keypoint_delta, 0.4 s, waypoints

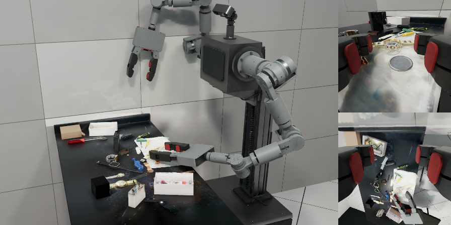R -178 551 2144, -25 96 -12, 90 28 35, 106. L -49 842 1728, -79 17 59, 61 5 79, 106. Camera 870, 0 34 94, 100 0 0

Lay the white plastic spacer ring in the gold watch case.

R499499501499500501499500501 L500501500476499468525503531
